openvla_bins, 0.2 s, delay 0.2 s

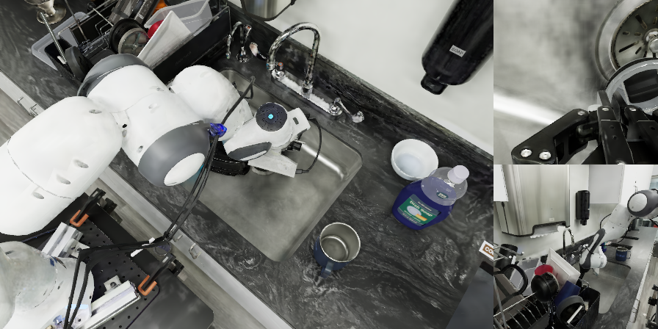R 113 -57 1169, 17 15 97, -94 -27 21, 9. Camera 899, 0 -45 -89

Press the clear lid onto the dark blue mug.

125 126 113 128 128 128 0
